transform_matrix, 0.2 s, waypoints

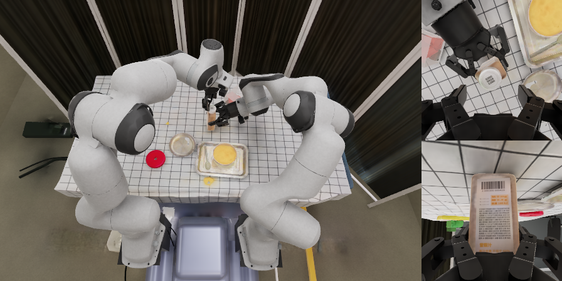R 530 -29 79, -13 90 -42, -99 -14 1, 57. L 530 -31 208, 0 0 -100, -92 39 0, 72. Camera -155 -32 1107, 47 0 -88, 2 -100 1
right matrix: 0.055 -0.990 -0.134 0.530 -0.414 -0.144 0.899 -0.029 -0.909 0.006 -0.418 0.079; gripper: 0.057
left matrix: -0.394 -0.919 -0.004 0.530 -0.919 0.394 0.000 -0.031 0.001 0.004 -1.000 0.208; gripper: 0.072

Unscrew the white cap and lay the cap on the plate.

right matrix: 0.055 -0.989 -0.134 0.530 -0.414 -0.145 0.899 -0.029 -0.909 0.006 -0.418 0.079; gripper: 0.017
left matrix: -0.391 -0.921 -0.003 0.531 -0.921 0.391 -0.001 -0.034 0.002 0.002 -1.000 0.185
